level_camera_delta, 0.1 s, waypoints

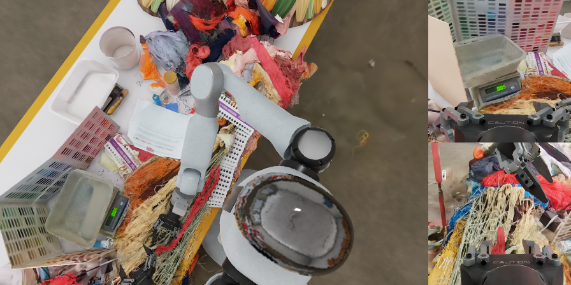R -206 1141 -123, -44 52 -73, -89 -19 40, 54. L -288 1062 -154, -55 58 60, 73 -2 68, 101. Camera 1265, 0 97 23, 100 0 0

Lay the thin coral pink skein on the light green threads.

R518436566500499499499
